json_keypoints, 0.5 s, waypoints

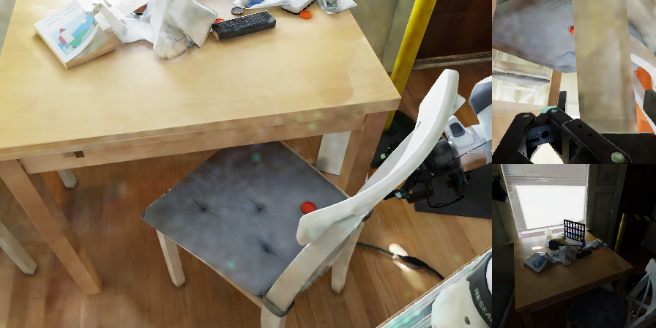R 350 -184 -140, 40 79 -46, -91 38 -13, 78. Camera 8 388 651, 53 -34 -77, -54 -84 0
{"arm": {"points": [301.9, -279.6, -85.2, 394.4, -203.1, -134.2, 304.9, -165.5, -146.6]}}

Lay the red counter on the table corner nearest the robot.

{"arm": {"points": [303.7, -320.1, 17.3, 384.3, -256.0, -61.1, 291.3, -233.9, -78.5]}}
